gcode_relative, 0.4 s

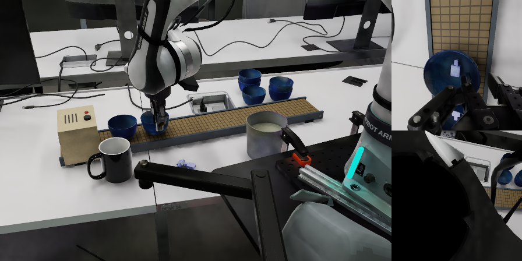R 544 289 82, 17 -1 -98, -98 6 -17, 30. Camera -384 528 667, 79 -30 -54, -36 -93 0

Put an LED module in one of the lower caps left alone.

G91 G1 X-22.5 Y-6.1 Z23.3 A0.7 B1.6 C-8.0 S30.2
